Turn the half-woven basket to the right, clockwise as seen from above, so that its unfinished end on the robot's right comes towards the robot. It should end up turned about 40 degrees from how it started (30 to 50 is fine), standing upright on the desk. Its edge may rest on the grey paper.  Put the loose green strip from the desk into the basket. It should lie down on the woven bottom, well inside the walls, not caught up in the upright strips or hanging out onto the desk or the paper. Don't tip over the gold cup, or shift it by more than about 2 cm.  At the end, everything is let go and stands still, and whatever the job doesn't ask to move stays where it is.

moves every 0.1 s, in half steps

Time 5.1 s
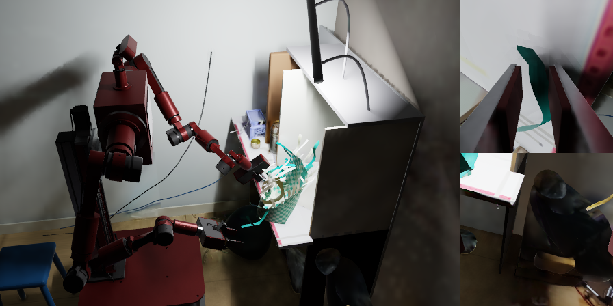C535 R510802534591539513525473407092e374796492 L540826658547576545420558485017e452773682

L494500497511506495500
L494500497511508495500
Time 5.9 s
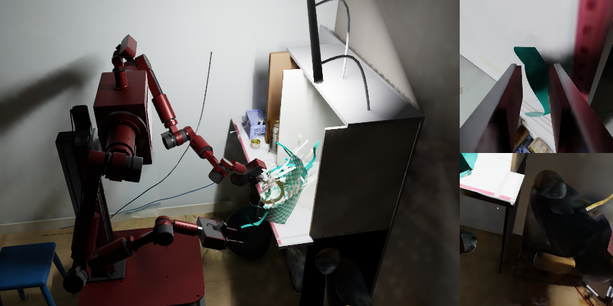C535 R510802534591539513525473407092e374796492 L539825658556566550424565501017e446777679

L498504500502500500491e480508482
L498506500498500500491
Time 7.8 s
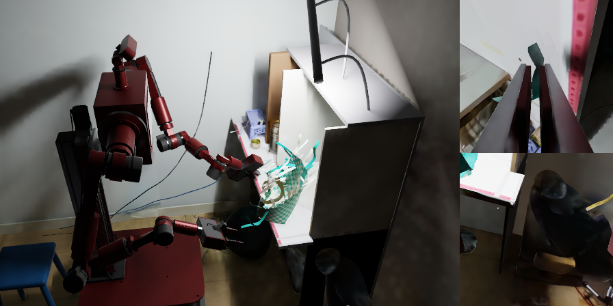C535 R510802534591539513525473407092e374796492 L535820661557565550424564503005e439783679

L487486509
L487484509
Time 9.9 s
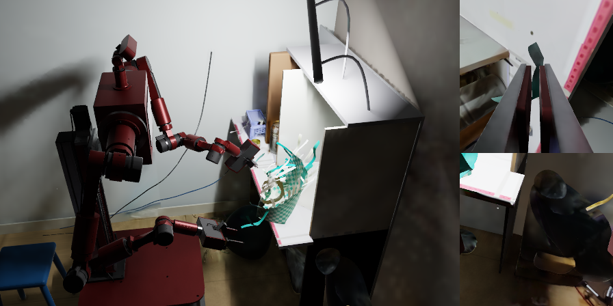C535 R510802534591539513525473407092e374796492 L532810666555572542433568470005e438786683

L522488506463472488496e526492523
L520486504461470486496e526492525
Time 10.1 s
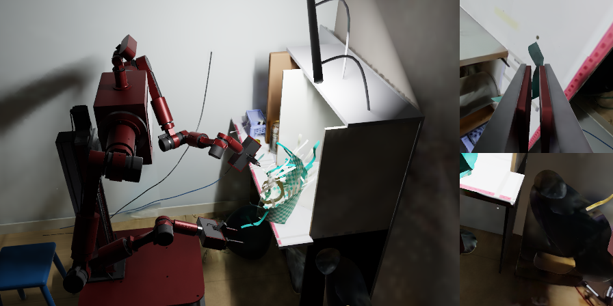C535 R510802534591539513525473407092e374796492 L534809666554576537440565453005e441785686

L522482502459470486496e527492529
L522478502457468488496e529488529
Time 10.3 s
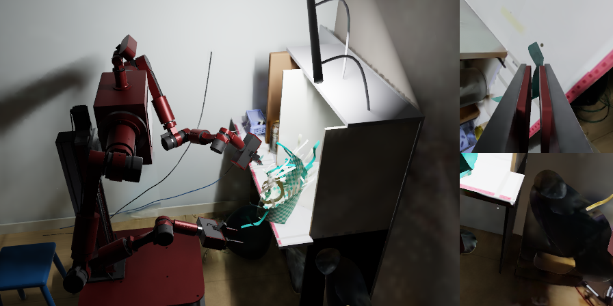C535 R510802534591539513525473407092e374796492 L536807666553579531450559437005e444784689

L522472500455468490496e529486529
L522466498453468490496e531484531
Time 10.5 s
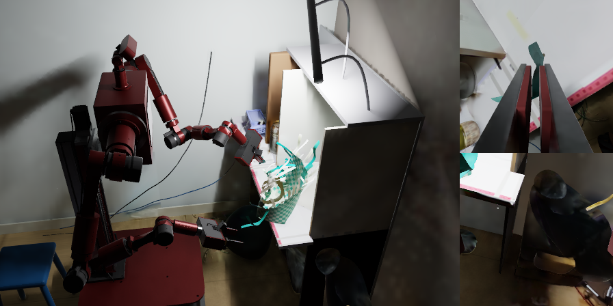C535 R510802534591539513525473407092e374796492 L539804666553581524461548421005e447782692

L521464494455466492496e531484531
L519458494455466492496e531480531
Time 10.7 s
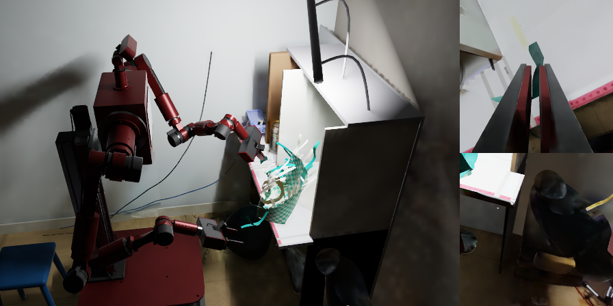C535 R510802534591539513525473407092e374796492 L541800665553583516474534410005e450781695

L519452494452466493496e531480531
L517452492452468495496e529480531
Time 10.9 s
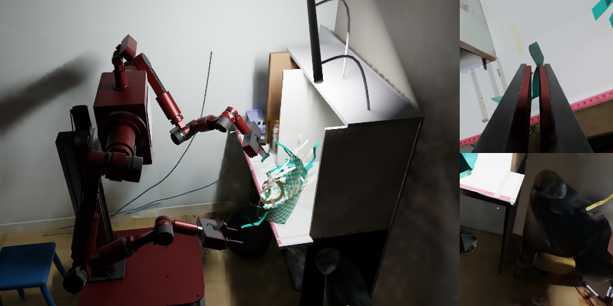C535 R510802534591539513525473407092e374796492 L542796664553584508487517402005e453779698

L513448489454468496496e529478531
L509446489456470498496e529476531
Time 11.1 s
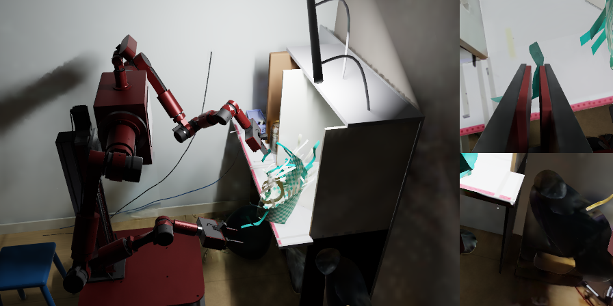C535 R510802534591539513525473407092e374796492 L543790663554584500499500400005e456776702

L507444491460472500496e527476531
L505444490462474502496e525476529
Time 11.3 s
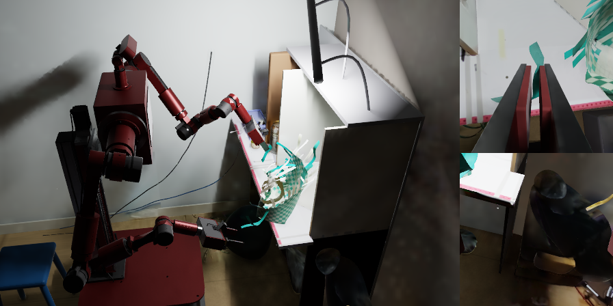C535 R510802534591539513525473407092e374796492 L544784661554584492510485402005e459774705

L503444490462476502496e524476526
L501448490466478503496e520480526
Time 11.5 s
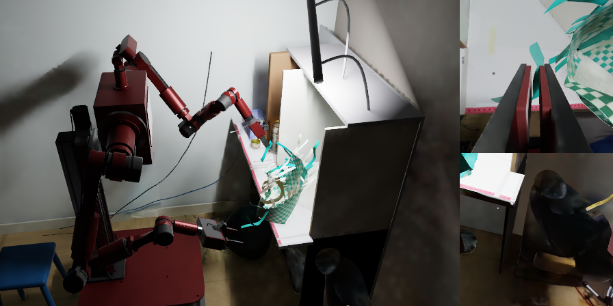C535 R510802534591539513525473407092e374796492 L544779660554583485519471406005e461772707

L499452492470482503496e518480522
L497454492474484504496e516482522
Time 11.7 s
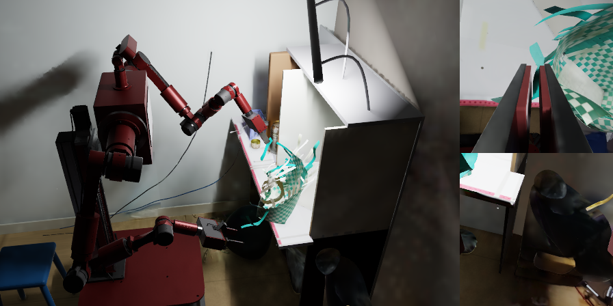C535 R510802534591539513525473407092e374796492 L544775660554582481524464410005e463770709

L495458493476486504496e514482517
L494466495480490504496e511486515
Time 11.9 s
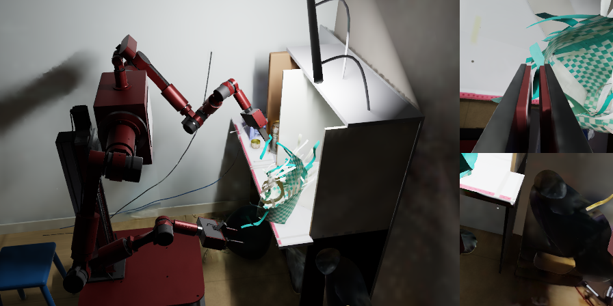C535 R510802534591539513525473407092e374796492 L543770658553581475530454416005e465768711

L496472496484492504496e509488511
L496480496490494503496e507490509
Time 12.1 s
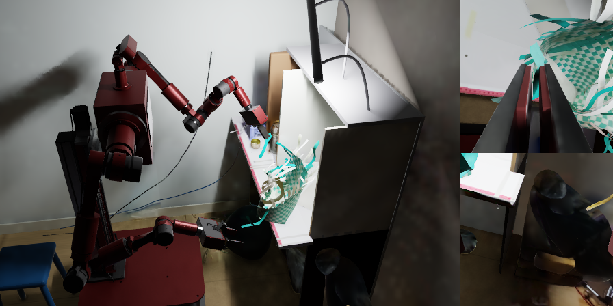C535 R510802534591539513525473407092e374796492 L543767658553580473533451420005e466767713

L498488498494496501496e503494506
L500496500e502498502
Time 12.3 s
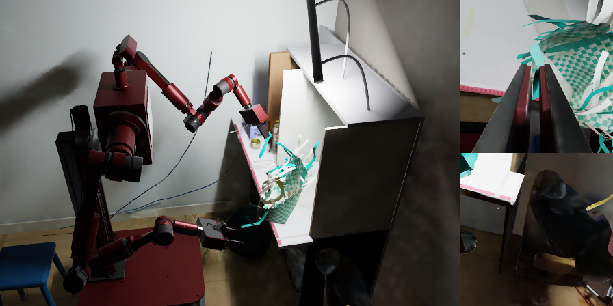C535 R510802534591539513525473407092e374796492 L543766658553580472535449421005e466766713

hold
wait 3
L509504495494488501496
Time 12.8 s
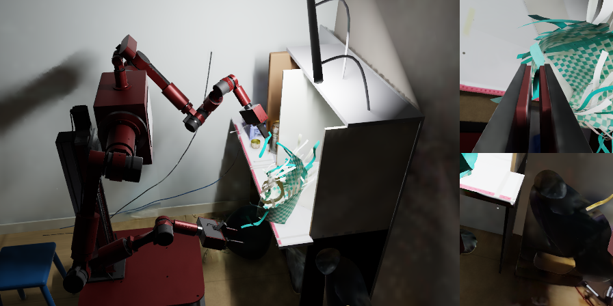C535 R510802534591539513525473407092e374796492 L543766658553580472536449422005e466766713

L515508489488476503496
L517510486484474502496
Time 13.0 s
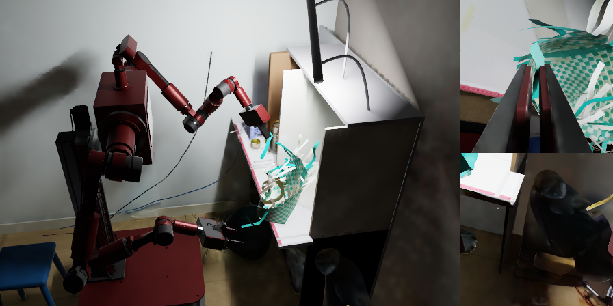C535 R510802534591539513525473407092e374796492 L545767657555579473544445429005e465767710

L520512482482472504496
L511508487490482503496
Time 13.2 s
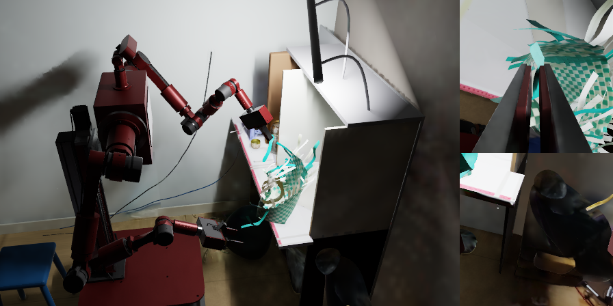C535 R510802534591539513525473407092e374796492 L547768655556578474551442437005e464768707

L511506489490484503496
L517510488484474502496
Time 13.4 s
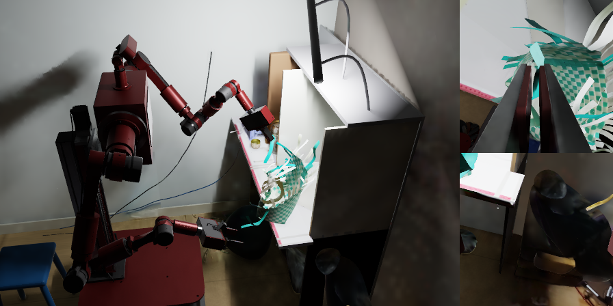C535 R510802534591539513525473407092e374796492 L548769654558578475557440444005e463769705

L511508489490482503496
L511508487490482503496
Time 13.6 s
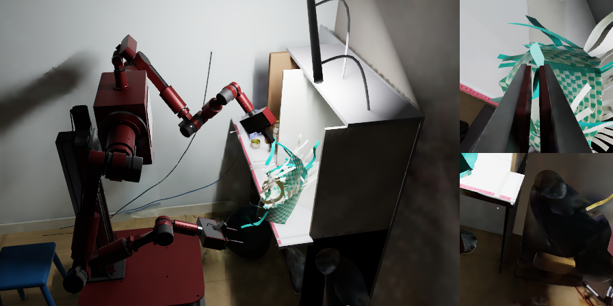C535 R510802534591539513525473407092e374796492 L549770653559577476561438450005e462770702

L517510486484474502496
L511508489490484503496
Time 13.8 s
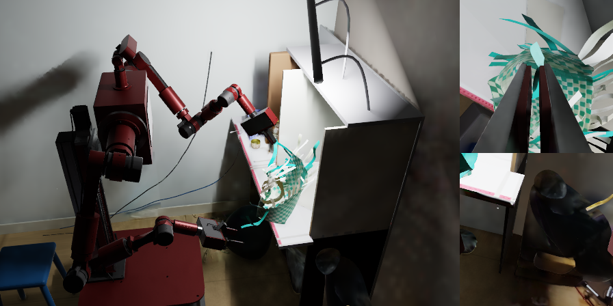C535 R510802534591539513525473407092e374796492 L551771652560577477566436459005e461770699

L511508489490484503496
L517510486486476503496
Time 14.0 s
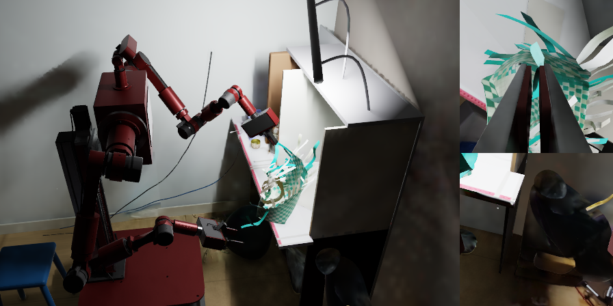C535 R510802534591539513525473407092e374796492 L553771650561576478569435467005e460770697

L511508487490484503496
L507510489492496497496
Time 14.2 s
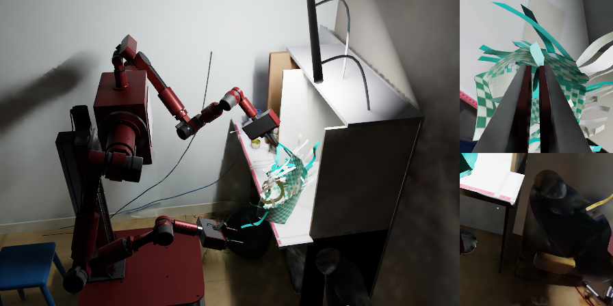C535 R510802534591539513525473407092e374796492 L554772649562576478571435473005e459770695

L509518487493500493496
L511524487493502493496
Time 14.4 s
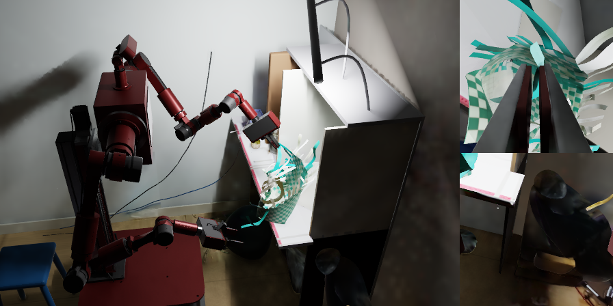C535 R510802534591539513525473407092e374796492 L555774647563573475569432475005e457772695

L511524485491502493496
L507518491495502493496
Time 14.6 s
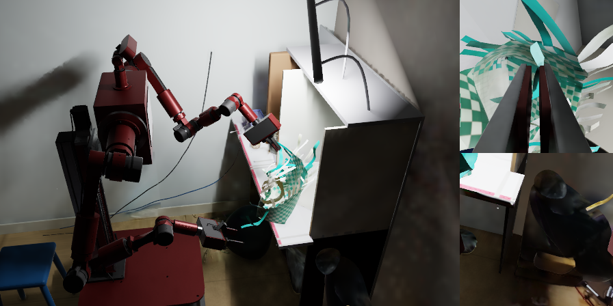C535 R510802534591539513525473407092e374796492 L556776646565571473567430476005e456775695

L503518490496504496496
L503522486494506495497
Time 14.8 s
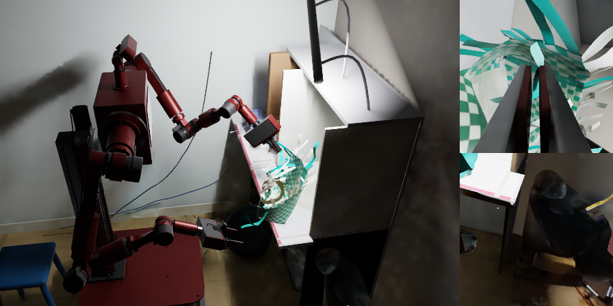C535 R510802534591539513525473407092e374796492 L556778645566569470565428477005e454776696

L503526484494506495497
L502526484496506496497
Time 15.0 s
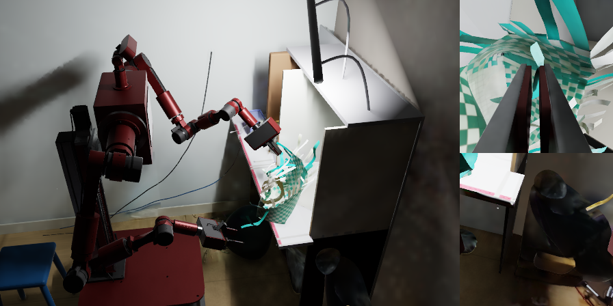C535 R510802534591539513525473407092e374796492 L557780643567567468563426477005e453778697

L501520486496506496497
L499518486496506500497
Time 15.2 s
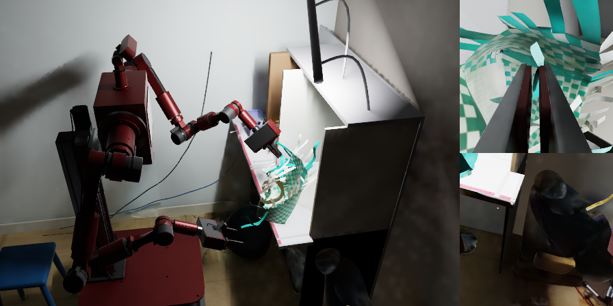C535 R510802534591539513525473407092e374796492 L557782641567566465562425476005e452780697

L498520484496508502497
L498520482496510502497
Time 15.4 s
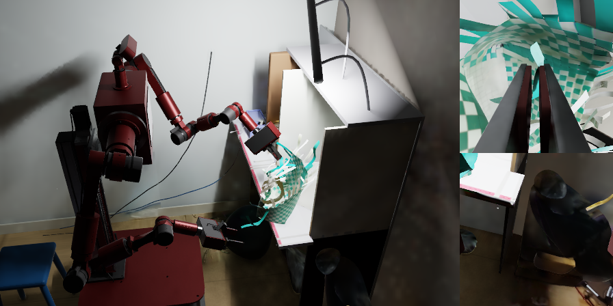C535 R510802534591539513525473407092e374796492 L557785639565566462561425475005e451780698

L498522482496508502497
L498516484498506502497
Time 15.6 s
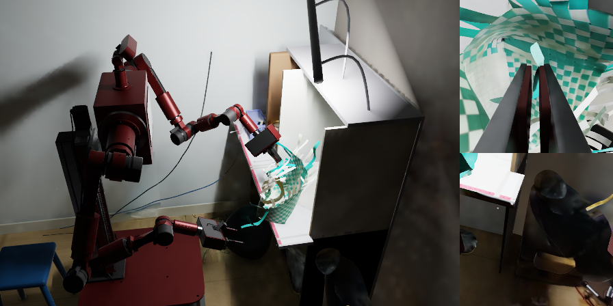C535 R510802534591539513525473407092e374796492 L556787637563566459561425474005e451781698

L500516484498508504497
L502518480497508506497
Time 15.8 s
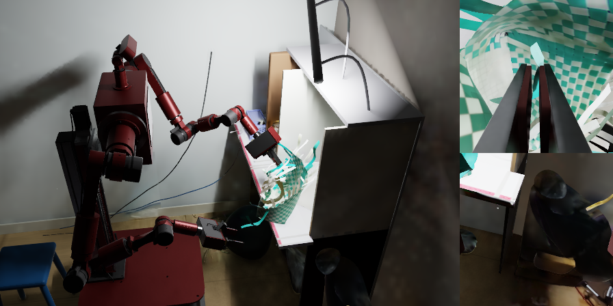C535 R510802534591539513525473407092e374796492 L556789636561566457562426473005e451781698

L504518480499508508497
L504518480499510508497
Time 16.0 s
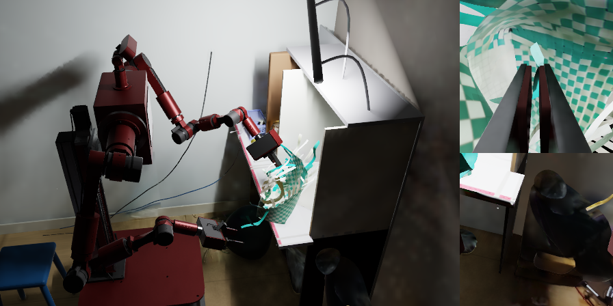C535 R510802534591539513525473407092e374796492 L556792634557569455563428471005e453779698

L503512484497508506497
L505514484497506506497
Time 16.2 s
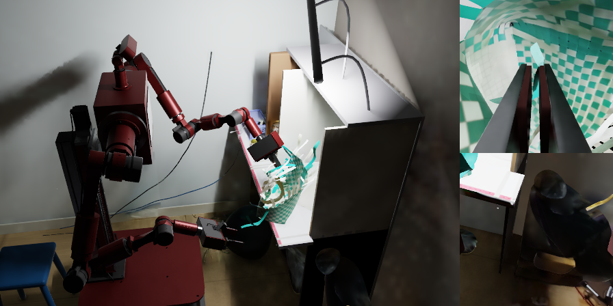C535 R510802534591539513525473407092e374796492 L557793632554570453564430470005e454777698

L506516480497508508497
L506516478495508510497
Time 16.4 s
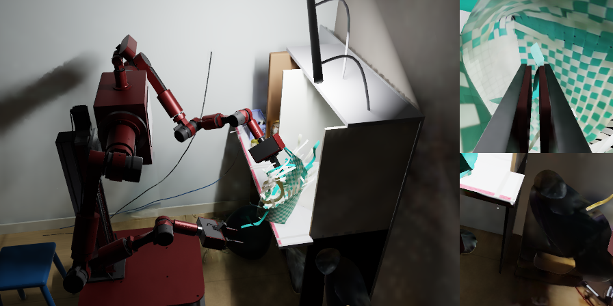C535 R510802534591539513525473407092e374796492 L557795630550571450566431469005e456776698

L508514481495508510497
L507512485497508508497
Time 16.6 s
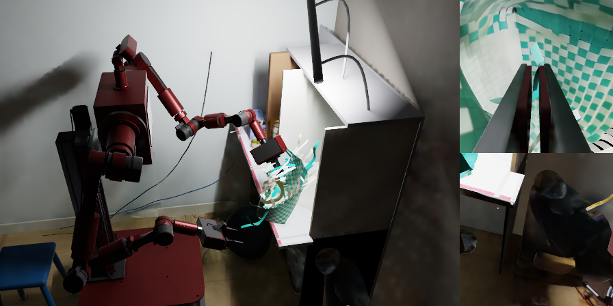C535 R510802534591539513525473407092e374796492 L558797628546572448567433468005e458773698

L505512486497508508497
L503512488497508508497
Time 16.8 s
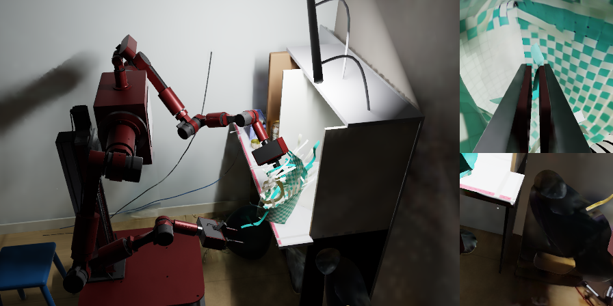C535 R510802534591539513525473407092e374796492 L558799627543573446568435466005e459771698

L505512490497506506497
L505510490497506506497
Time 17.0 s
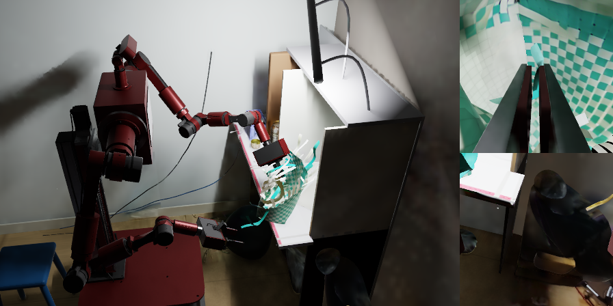C535 R510802534591539513525473407092e374796492 L559800626540573444569436465004e461769698

L503510490497506506497
L503506492498506504497
